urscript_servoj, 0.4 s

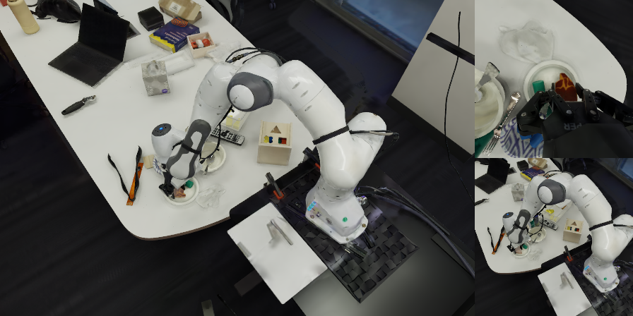R joints 18 58 18 -105 -15 154 28, 438 379 38, -18 8 -98, -22 97 12, 55. Camera -230 566 1274, 44 -33 -83, -59 -80 0
servoj([0.3180, 1.0103, 0.3192, -1.8347, -0.2638, 2.6877, 0.4945])
rq_move(96)

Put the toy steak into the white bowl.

servoj([0.2408, 0.6894, 0.3336, -2.0601, -0.1654, 2.5995, 0.5999])
rq_move(213)
